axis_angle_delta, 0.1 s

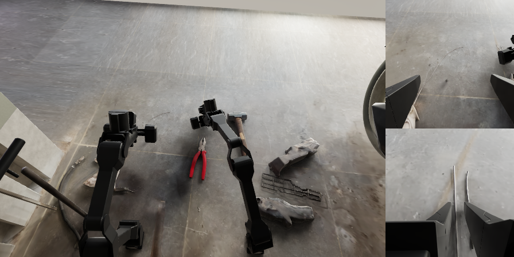R 616 -41 14, 61 20 -76, 33 -94 1, 15. L 357 241 288, 78 0 -62, -1 -100 -1, 85. Camera -119 5 973, 57 2 -82, 3 -100 0

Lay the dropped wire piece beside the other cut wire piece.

right position: -0.1 0.2 0.0; rotation: 0.17 0.59 0.79 0.4; gripper: 1.2
left position: 0.0 0.0 0.0
